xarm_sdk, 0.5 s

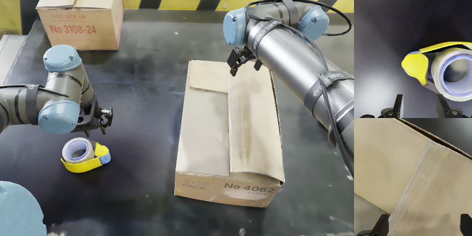R 654 -247 226, 1 10 -99, 38 -92 -9, 87. L 495 223 116, 1 -3 -100, -16 99 -3, 44. Camera 3 0 855, 59 -4 -80, -2 -100 3
right.set_servo_cartesian([654.0, -247.4, 225.9, -174.7, -2.9, 22.2])
right.set_gripper_position(849)
left.set_servo_cartesian([495.0, 222.6, 115.9, -178.0, 0.2, -170.6])
left.set_gripper_position(431)

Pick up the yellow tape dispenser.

left.set_servo_cartesian([466.9, 327.3, 78.8, -180.1, -0.1, -177.5])
left.set_gripper_position(435)
